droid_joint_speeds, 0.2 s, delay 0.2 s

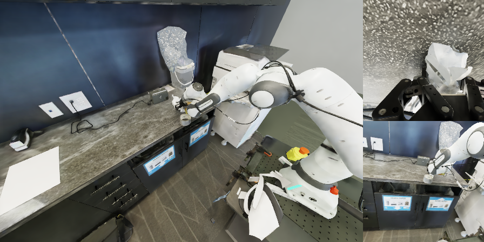R joints 10 58 -8 -81 -5 174 17, 847 54 14, 56 -4 -82, 8 100 1, 51. Camera 236 571 637, 53 -47 -70, -66 -75 0

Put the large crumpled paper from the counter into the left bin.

[0.00, -0.01, 0.01, -0.02, 0.00, 0.03, 0.00, 0.88]
